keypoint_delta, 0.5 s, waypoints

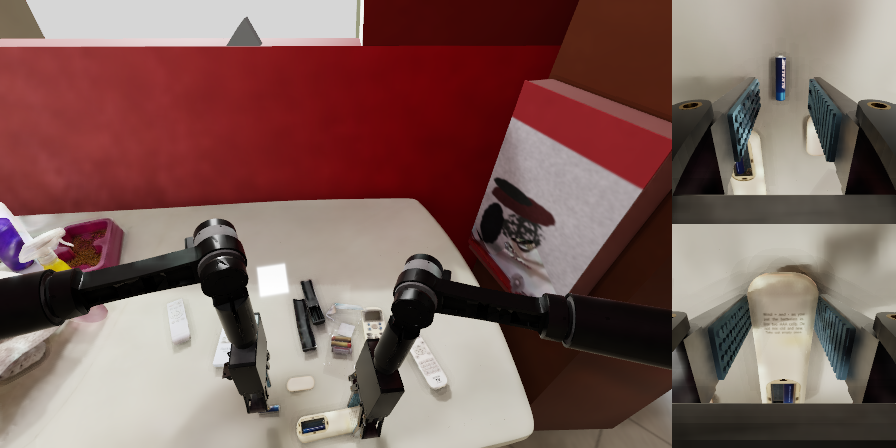R 40 710 250, -19 98 -4, 17 -1 -98, 43. L -145 660 273, 0 100 1, -12 -1 99, 34. Base. Camera 730, 0 64 77, 100 0 0

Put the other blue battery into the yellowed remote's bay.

R503499502508501458493501543 L500520499501500493499500505 B500500500
